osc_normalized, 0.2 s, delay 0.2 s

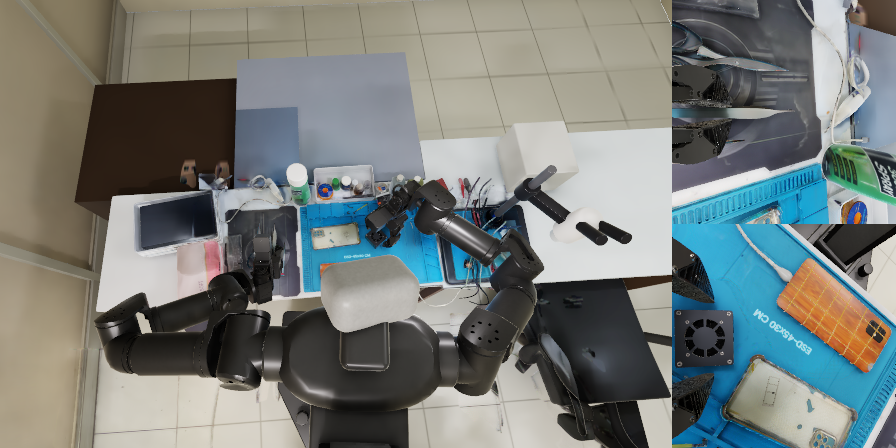R 378 -82 32, -22 26 -94, 75 66 1, 71. L 331 263 24, 66 3 -75, 4 -100 0, 11. Camera 13 52 1230, 32 0 -95, 3 -100 1

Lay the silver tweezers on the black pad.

[0.003, 0.004, 0.012, 0.000, 0.000, 0.000, 0.10, 0.001, -0.002, 0.001, 0.001, -0.006, -0.004, 0.50]
